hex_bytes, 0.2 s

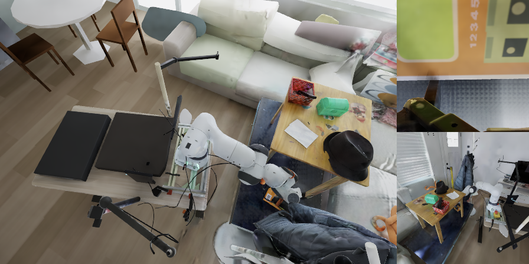R 648 1497 293, 21 92 32, -82 -1 57, 87. Camera 1499, 0 88 48, 100 0 0

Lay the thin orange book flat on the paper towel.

82A7E37F081481282F000
